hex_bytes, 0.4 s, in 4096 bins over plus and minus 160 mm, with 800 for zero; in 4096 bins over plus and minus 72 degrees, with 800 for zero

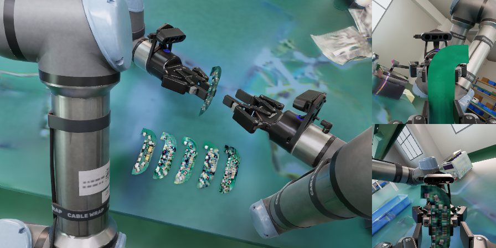R 136 648 390, -74 18 65, 64 50 59, 51. L 80 685 424, 73 -19 -66, -65 -50 -57, 33. Camera 861, 4 89 45, 100 -4 0

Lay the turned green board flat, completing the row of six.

7FD7FA8067FE7FD8036B28047FC802800800800CD3
